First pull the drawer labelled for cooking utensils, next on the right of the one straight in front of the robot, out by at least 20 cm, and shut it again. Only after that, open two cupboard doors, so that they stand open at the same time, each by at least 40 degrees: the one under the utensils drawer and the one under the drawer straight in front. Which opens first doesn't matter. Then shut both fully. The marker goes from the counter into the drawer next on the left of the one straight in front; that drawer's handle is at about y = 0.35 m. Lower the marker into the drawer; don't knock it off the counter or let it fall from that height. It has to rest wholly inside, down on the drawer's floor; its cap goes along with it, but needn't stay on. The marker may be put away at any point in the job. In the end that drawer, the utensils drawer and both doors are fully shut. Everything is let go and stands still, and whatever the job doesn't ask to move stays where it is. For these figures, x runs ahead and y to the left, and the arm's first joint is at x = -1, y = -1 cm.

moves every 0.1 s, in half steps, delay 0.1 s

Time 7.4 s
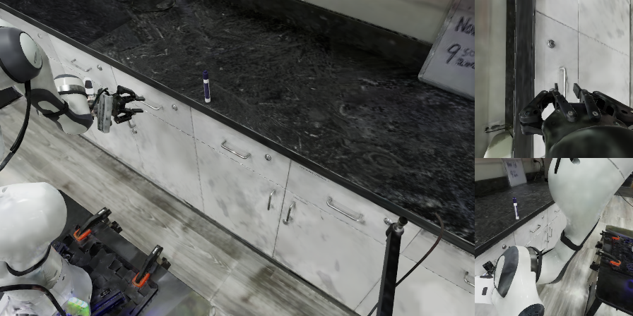C551 R412726499576543549474589463042e375605395

R530528525500500500493
R534532527
R523524521
R510514514
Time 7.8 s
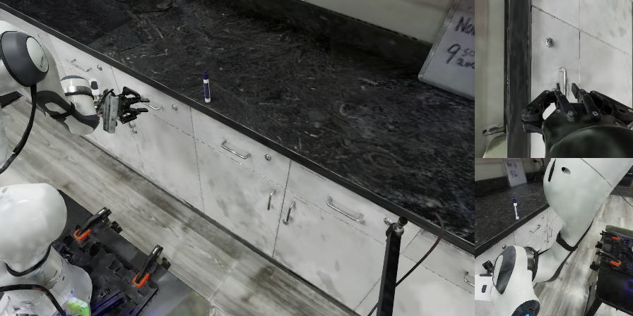C551 R416729501576543549473589463034e377608396

R502506510498498499466
R496500507498498499466
R497498505498498499469
R499498502498498499478
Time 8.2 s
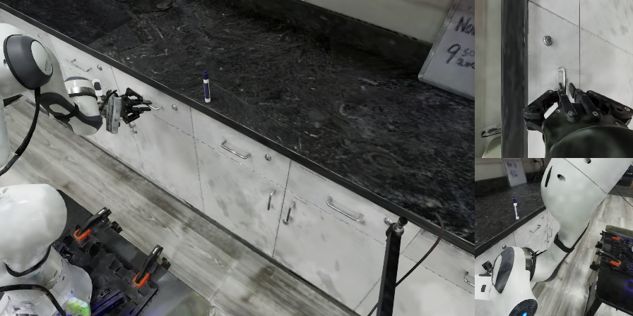C551 R417731503575543549473589464017e378611397

R499500502498498499487
R497502496496498498492
R497502496496498498492
R497502496496498498492
R497502496
R497502496
R497502496
R497502496
R484500478
R468498461
R452498437493500501492
R433496413492500503492
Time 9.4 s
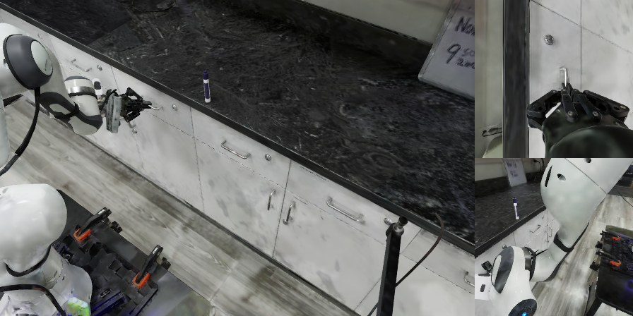C551 R417730503576543550474589464009e377610396

R419496392489502503492
R427496403491502504492
R421496396487502507492
R420496393484504510492
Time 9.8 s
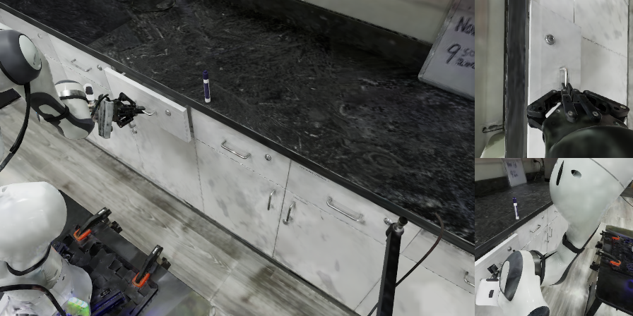C551 R411730495575543549474589462009e374606394

R415496386483506511492
R427496403484506510492
R425496398484504510492
R422496394482504509492
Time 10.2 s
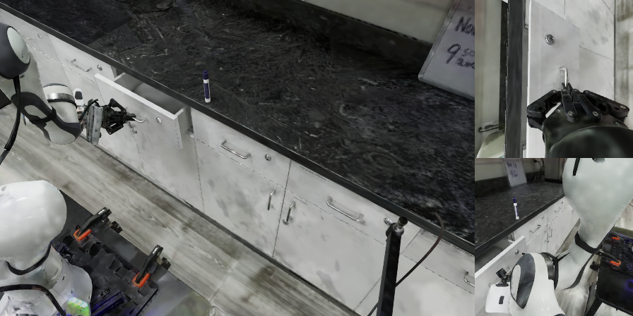C551 R404730486575547547471586458008e371600392

R417496387481504510492
R427496403482504509492
R425496398482504509492
R422496394482504509492
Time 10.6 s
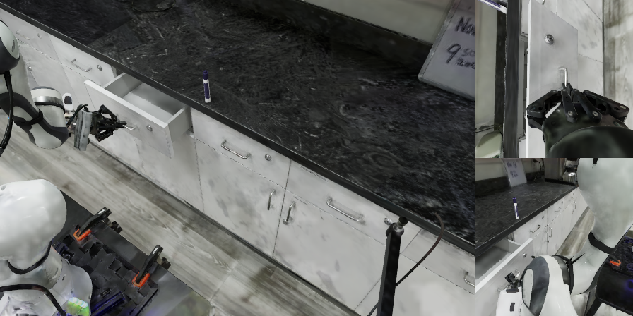C551 R397730476574552543468583455008e370595389

R417496387479504509492
R428496404482504509492
R426496400482502509492
R423496397482502509492
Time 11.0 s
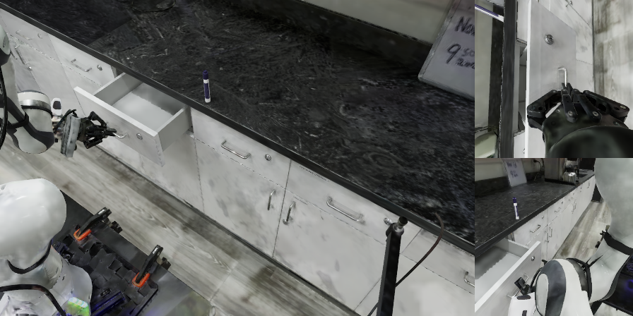C551 R390730466573556540465580451008e368591386

R420496390479502509492
R430496405482502509492
R430496405482502509492
R433496408483502507492
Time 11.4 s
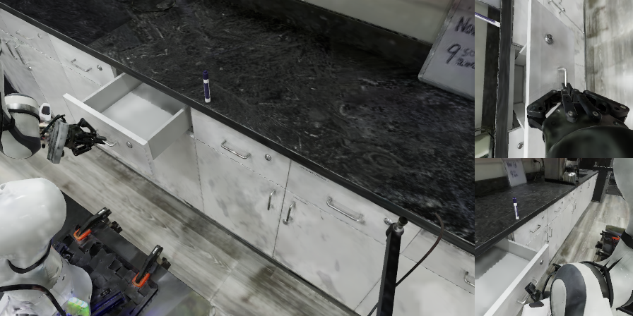C551 R384731457572560536463577448008e367587384

R445496424486502506492
R456496441488502505492
R467496456489500503520
R473496466491500504520
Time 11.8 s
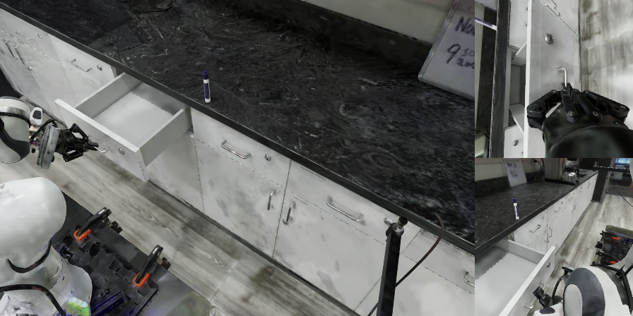C551 R379731451571562534461574446009e366585382

R475496469492502503519
R488492471493502501510
R499490477494502499500
R501490480
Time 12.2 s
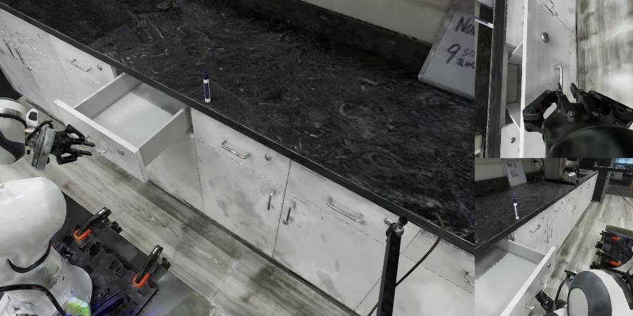C551 R376731449570564533460572444028e365585381

R502492483
R503494486
R505496491
R505500496
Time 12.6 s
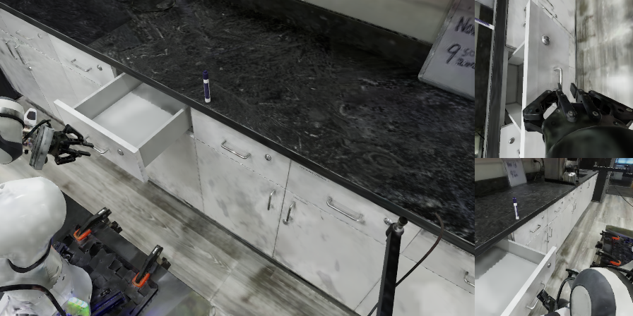C551 R375730447570564531460571443028e366584381

R504500497
hold
R492490494506506501500
R481478488512512502500
R484450483527520505500
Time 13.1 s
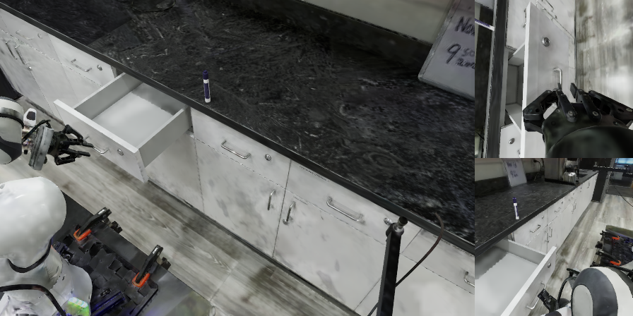C551 R375730446570565531459571443028e365583380

R491424482539528507500
R511400483545532508500
R526388484549534510500
R539382486551536511500
